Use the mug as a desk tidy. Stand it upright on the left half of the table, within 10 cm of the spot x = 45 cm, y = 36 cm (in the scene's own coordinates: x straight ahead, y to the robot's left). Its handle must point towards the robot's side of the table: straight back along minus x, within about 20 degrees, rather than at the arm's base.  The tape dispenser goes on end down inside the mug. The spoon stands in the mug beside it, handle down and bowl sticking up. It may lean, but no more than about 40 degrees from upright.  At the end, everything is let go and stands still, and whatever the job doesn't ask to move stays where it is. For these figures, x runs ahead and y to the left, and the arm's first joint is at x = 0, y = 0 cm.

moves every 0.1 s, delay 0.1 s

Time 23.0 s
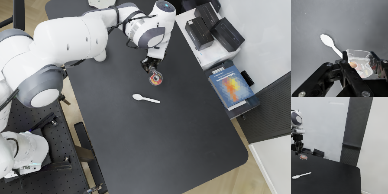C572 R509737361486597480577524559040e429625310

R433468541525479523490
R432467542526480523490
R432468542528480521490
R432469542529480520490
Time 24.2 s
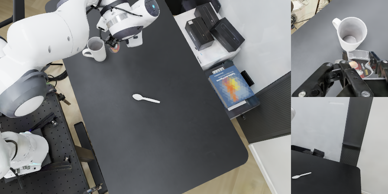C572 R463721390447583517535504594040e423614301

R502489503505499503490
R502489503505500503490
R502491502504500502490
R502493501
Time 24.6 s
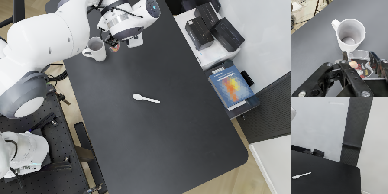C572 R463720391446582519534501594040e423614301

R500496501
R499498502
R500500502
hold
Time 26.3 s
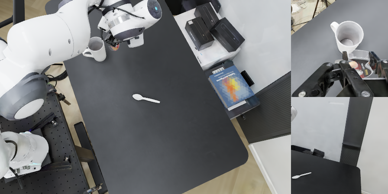C572 R463718391445581520534500594040e423614300

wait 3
R495499501500500503490
R491499503502500506490
R480497507505500513490
R472496511508500519490
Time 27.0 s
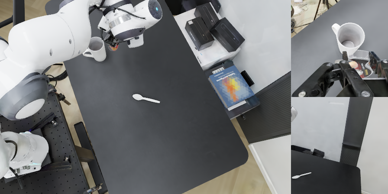C572 R462718391442579520534501594040e424615300

R463496513510500524490
R459497515512500526490
R460503515511501523490
R464508515509501518490
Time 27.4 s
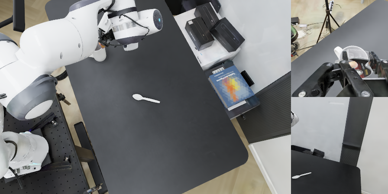C572 R450717394426562525534502594040e427618301

R472514511507501512490
R478518507505500507490
R486519503504501503490
R492519502503501501490
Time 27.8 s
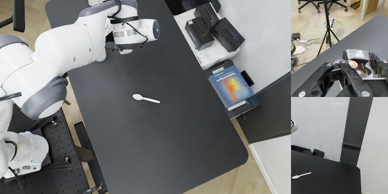C572 R443722397418551527533502594040e431623303

R496524502503502500490
R498529503502502499490
R498535503502502499490
R498539503502502499490
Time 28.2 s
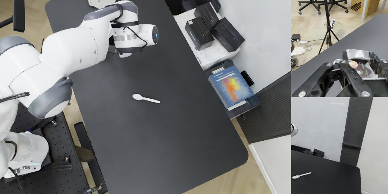C572 R442729397417549527533502595040e434626304

R499537503
R499533502
R500524503
R501517503
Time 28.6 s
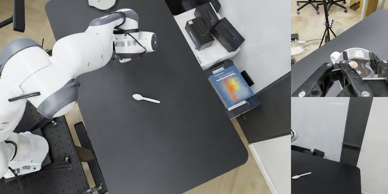C572 R441738397417548529534502594040e436631305

R501510503501500497490
R501506502501500497490
R501505502501500497490
R501505502501500497490
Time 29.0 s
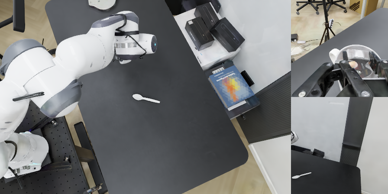C572 R441741397417548529534502594040e437633306

R501505502501500497490
R501505502501500497490
R501504501
R500503500
R500502499
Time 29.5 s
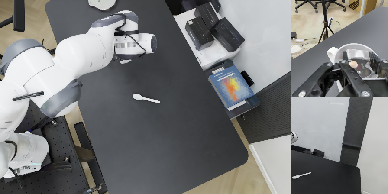C572 R441741398418549529534501594040e437633306

R499502499
hold
hold
hold
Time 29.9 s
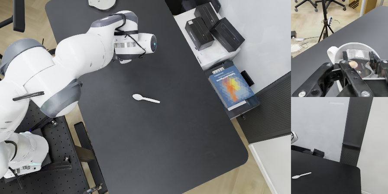C572 R441742398418550529534500594040e437633306

hold
R499499499
R499498499
R499498499
R499498499
R500498499
R500498499
R500498499
R500498499
R500498499
R500498499
R500498499
R500498499500500500514
R499498499500500500512
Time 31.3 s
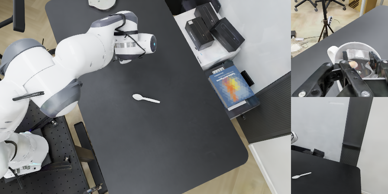C572 R441742398418550529534500594040e437632306

R499499499500500500512
R499499499500500500506
hold
hold
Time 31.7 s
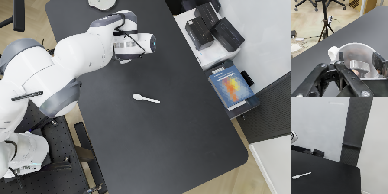C572 R441742398418550529534500594052e437632306

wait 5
R501496501
R501491500
R507483494499500496500
R511476488498500493500
R526477470495499482500
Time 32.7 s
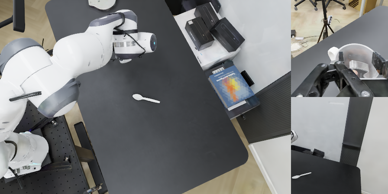C572 R442740397419551529534499594052e436630305

R539481454492499473500
R549492441489499466500
R553500434488499462500
R553508432488498461500
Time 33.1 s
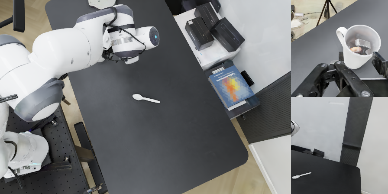C572 R455736385435572524532497595052e429619300

R552513432488498460500
R550516434487497460500
R550518435487497461500
R552519435487497461500
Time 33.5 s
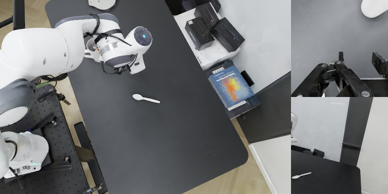C572 R475740364470595513528496596052e418608295

R554521435487497460500
R549521443488498465500
R542522451490498470500
R530517469494499480500
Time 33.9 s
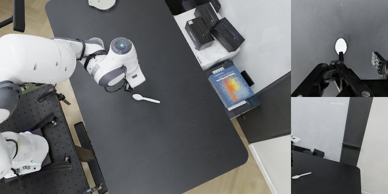C572 R492747343510599498523500597052e414605294

R523515482497500487500
R516510495499500493500
R512507502499500496500
R509505506
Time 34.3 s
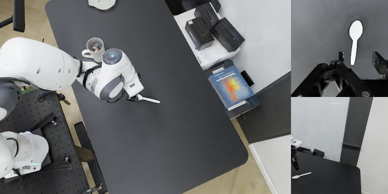C572 R497750334523597495522500598052e414606296

R507504507
R508503507
R508503506
R508504506
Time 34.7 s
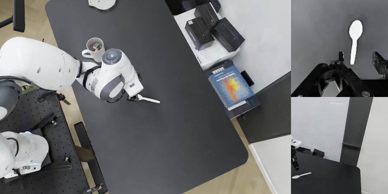C572 R497751335524597495522500598052e414606296

R507503505
R506503503
R504501502
R502500500
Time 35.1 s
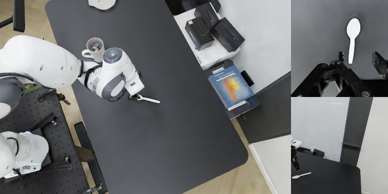C572 R499752336525597494522500598052e415607298

hold
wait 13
R497503500
R496506500
R494517500
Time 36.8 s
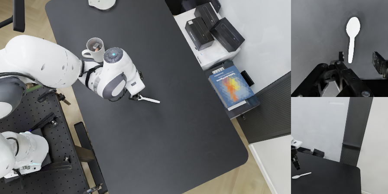C572 R500752336525597494522501598052e415608298

R493527501
R494538502
R495547502
R498548502
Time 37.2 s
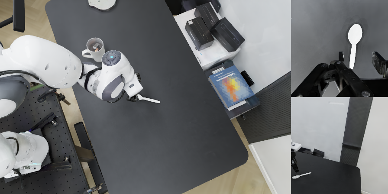C572 R497757336525597494522500598052e417610301

R501547502
R505539503
R508532504
R510523504
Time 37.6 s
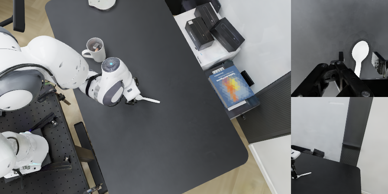C572 R494769336524597494522500598052e421616306

R510517504
R509512504
R508509503
R508507503
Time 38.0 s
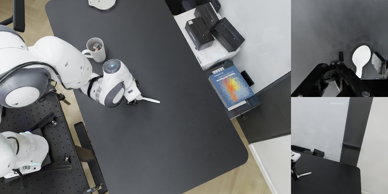C572 R495772336524597494522500598052e423619308

R507507503
R507507503
R506507503
R506506502
R504505502
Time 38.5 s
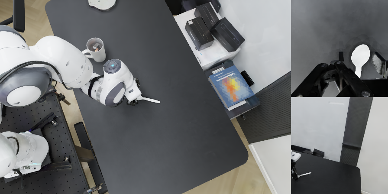C572 R496773336525597494522500598052e423620309

R503503501
hold
hold
R499498499
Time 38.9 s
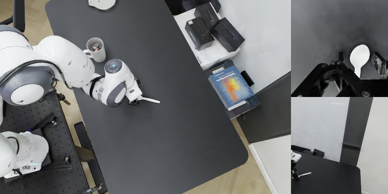C572 R497774337525597494522501598052e424621310

R499498499
R498498499
R498498500
R498498500
R498498500
R498498499
R498498499
R498498499
R498498499
R498498499
R498499499
R498499499
R498500499
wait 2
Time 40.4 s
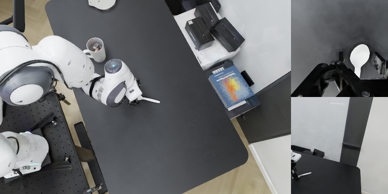C572 R497774337525597494522500598052e424621310

hold
hold
R501500500500501500460
R501500500500501500460
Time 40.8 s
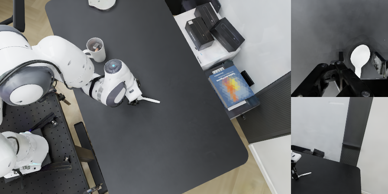C572 R497774336525597494522500598050e424621310

R500500500500500500460
R500500501500500500461
R500500501500500500470
R500500500500500500471
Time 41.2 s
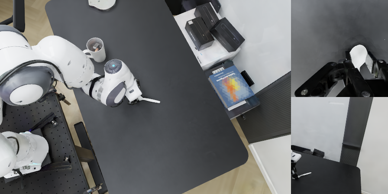C572 R497774336525597494522500597030e424621310

R500500500500500500471
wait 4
R500497500
R500494500
R500482500501500501490
R499471500501501502490
R495455503503502506490
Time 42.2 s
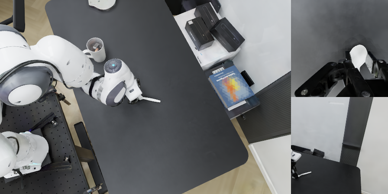C572 R497772337526597495523499597030e423619309

R490443506505503510490
R484430513509504516490
R479422519511505520490
R472423526512505523490
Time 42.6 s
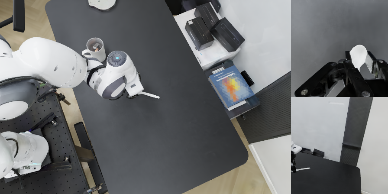C572 R495757341515599500530495595030e419610298

R470428533512505523490
R467436541512506524490
R467444546512506524490
R465448552512507526490
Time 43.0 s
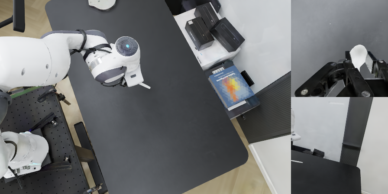C572 R484735351492599512540492591030e410602289

R464450556512507527490
R464454557512507527490
R465457557511507527490
R467464553509508525490
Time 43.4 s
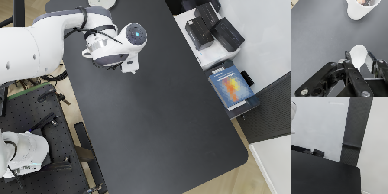C572 R470721368468591526549493587030e408601288

R469470551508507524490
R479480539505506519490
R487488529504504515490
R497494517502503510490
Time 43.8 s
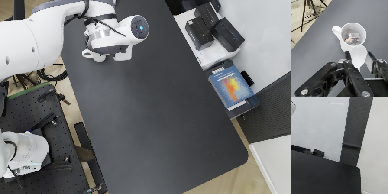C572 R458712381452581535555497583030e409601289

R503496510501502507490
R506497506501501505490
R507496505501501504490
R507496505500501504490
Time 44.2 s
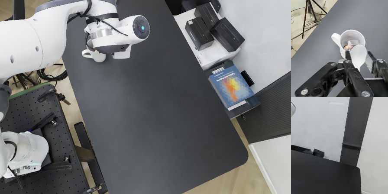C572 R457711383449578536557499582030e410602290

R507496504500501503490
R507498504
R505500502
R502501501
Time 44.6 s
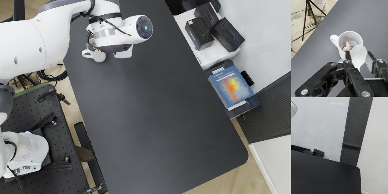C572 R458710384448577537557500582030e412603290

hold
hold
hold
R500500498
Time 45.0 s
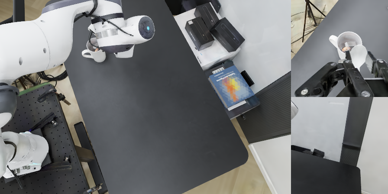C572 R459710385447576537558500582030e413604291

R500500497
R500500497
R500500498
hold
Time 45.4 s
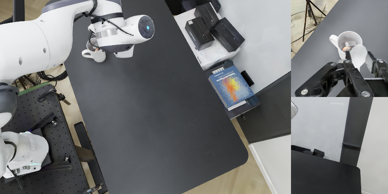C572 R459711385447576537557500582030e413604291

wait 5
R496499501502500503490
R492498503504500505490
R484497509508500511490
R478496515513500517490
R469497522518500523490
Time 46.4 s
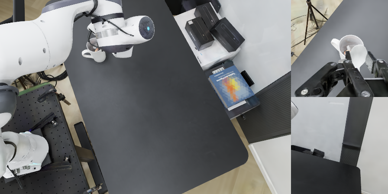C572 R456709386443573538557502582030e414604291

R465499526522500528490
R462504529522500527490
R461507531521501525490
R466512529517501519490
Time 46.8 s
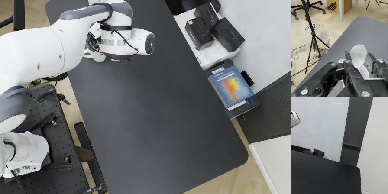C572 R445708392427549548557503582030e420608291

R470515525513501514490
R480519518509501508490
R488521513507501504490
R495523509505502502490
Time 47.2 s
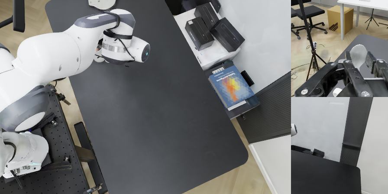C572 R436712397421534552556503583030e426613294

R500525508504502501490
R502529508503503500490
R503532509503503499490
R503539509503503499490
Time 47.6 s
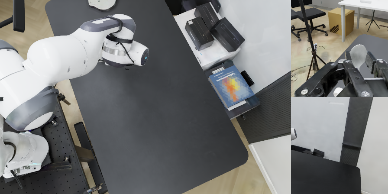C572 R434718397421532552555503583030e429616295

R504544509503502499490
R504547509503502499490
R505548509
R505543508
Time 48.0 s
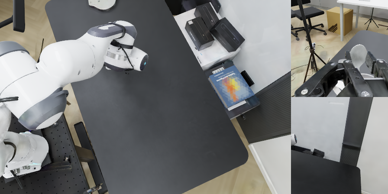C572 R434727397421531553557502582030e433621296

R505538508
R505529507
R504523507
R504517506
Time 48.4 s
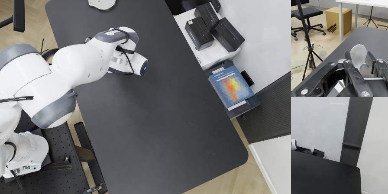C572 R434735398421529554557502582030e437626298

R504514506
R503513505501500497490
R503513505
R502513504
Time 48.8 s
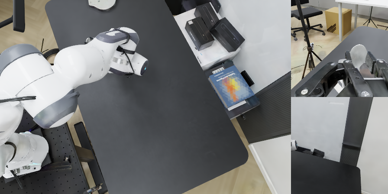C572 R435736398421529554557502582030e438627298

R502513504
R502512504
R501508503
R501504502
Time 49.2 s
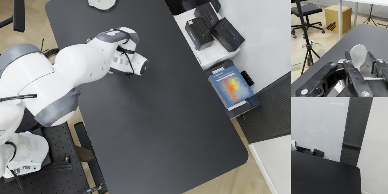C572 R435739399422531554557501582030e438628299

hold
R502498501
R501497500
R500497500
